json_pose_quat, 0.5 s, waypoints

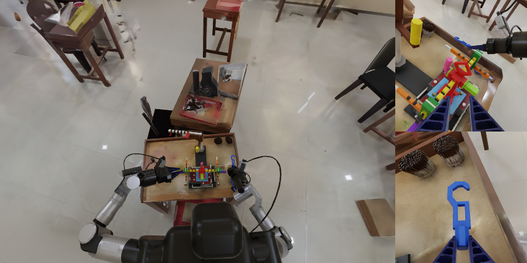R 476 -227 91, 82 1 -57, -20 -93 -30, 14. L 400 130 283, 35 -86 -38, -80 -48 36, 22. Camera 51 19 1338, 50 -1 -87, -4 -100 -2
{"right": {"position": [0.476, -0.227, 0.091], "rotation": [0.090, -0.872, 0.162, -0.453], "gripper": 0.014}, "left": {"position": [0.400, 0.130, 0.283], "rotation": [0.396, 0.767, -0.321, 0.391], "gripper": 0.022}}

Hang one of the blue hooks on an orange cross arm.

{"right": {"position": [0.511, -0.214, 0.112], "rotation": [0.194, -0.801, 0.429, -0.370], "gripper": 0.000}, "left": {"position": [0.399, 0.130, 0.283], "rotation": [0.396, 0.767, -0.320, 0.390], "gripper": 0.023}}
